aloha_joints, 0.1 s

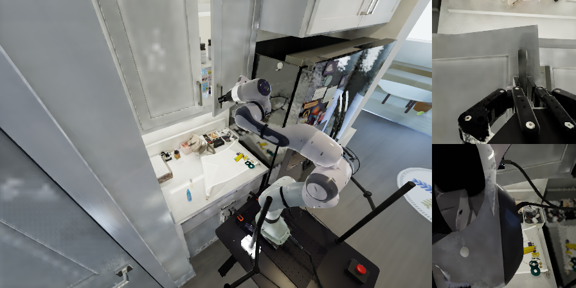R joints -3 -41 2 -125 -7 142 5, 499 -22 637, 85 -10 -51, 10 99 -2, 15. Camera -170 600 1099, 56 -49 -66, -66 -75 0
[-0.048, -0.724, 0.029, -2.182, -0.115, 2.486, 0.090, 0.17]

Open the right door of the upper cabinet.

[0.005, -0.906, -0.055, -2.294, -0.082, 2.438, 0.002, 0.00]
